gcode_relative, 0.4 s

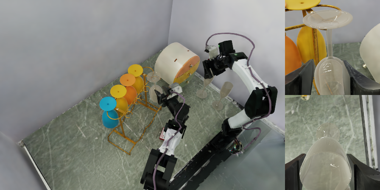R 288 -437 204, 56 -7 -82, -17 -99 -3, 53. L 345 -93 309, 97 -19 15, -20 -98 6, 38. Camera -65 369 1153, 43 -37 -82, -65 -76 0

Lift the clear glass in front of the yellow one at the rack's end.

T1 G91 G1 X0.2 Y0.2 Z-0.7 A0.1 B0.1 C0.0 S37.6
T2 G91 G1 X0.6 Y-0.8 Z-3.0 A0.5 B0.1 C-0.1 S38.5
